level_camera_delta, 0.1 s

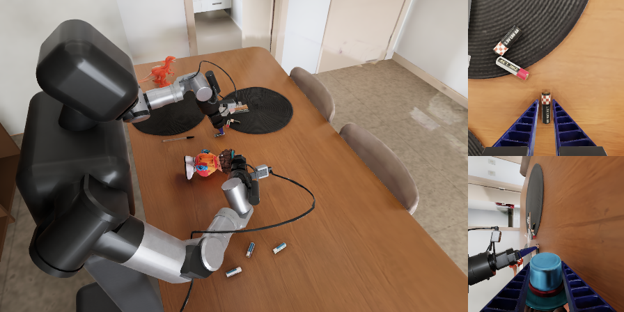R 19 862 811, 11 34 93, 15 92 -35, 46. L -65 909 1046, 31 94 13, 40 0 -92, 24. Camera 931, -1 72 70, 100 1 0

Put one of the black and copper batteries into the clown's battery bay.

R500500500500500500492 L502507500500500500499
